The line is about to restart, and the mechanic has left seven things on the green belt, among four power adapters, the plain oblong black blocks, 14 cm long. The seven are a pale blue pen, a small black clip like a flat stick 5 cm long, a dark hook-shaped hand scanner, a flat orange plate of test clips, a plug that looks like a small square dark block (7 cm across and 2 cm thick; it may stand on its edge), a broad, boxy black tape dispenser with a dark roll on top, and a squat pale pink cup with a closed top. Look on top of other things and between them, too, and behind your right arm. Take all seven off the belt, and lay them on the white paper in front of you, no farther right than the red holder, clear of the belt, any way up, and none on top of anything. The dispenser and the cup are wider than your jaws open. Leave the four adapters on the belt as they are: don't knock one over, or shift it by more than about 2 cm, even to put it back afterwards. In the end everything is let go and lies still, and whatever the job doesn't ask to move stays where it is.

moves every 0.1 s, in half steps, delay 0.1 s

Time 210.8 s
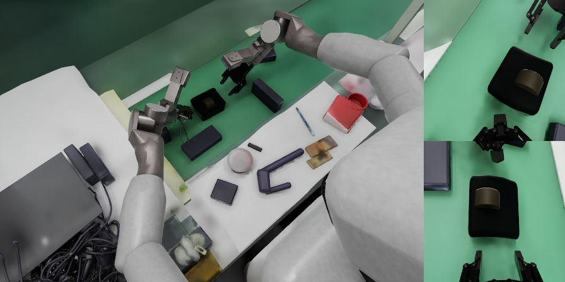C563 R512695406447583484447482583048e598615359 L479696386532571563589500455000e464640262

R494528495 L507528503
R495528496 L504532501
R498528496 L506530499
R500526497 L504530498
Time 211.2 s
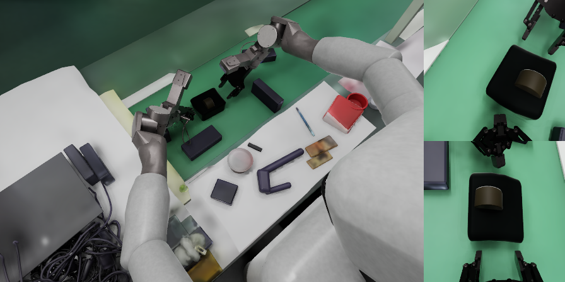C563 R511700406447583483447483583048e595618359 L480701387532570564589500455000e466641263

R501516498 L501520498
R495510496 L504514501
R489508494 L512510504
R486504491 L515504507e501490511
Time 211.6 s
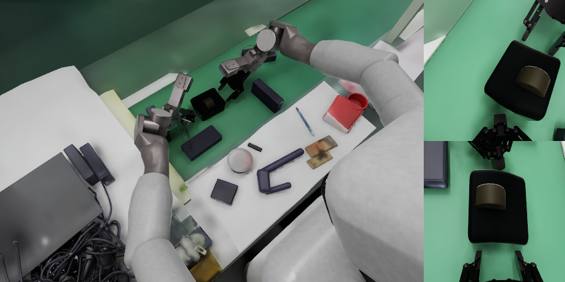C563 R510703405447583483447483583048e594619358 L481704387532570564589500455000e468641264

R489500491 L515500507e500488510
R492498494 L507500503
R489492491 L513494506
R483488489 L518490510
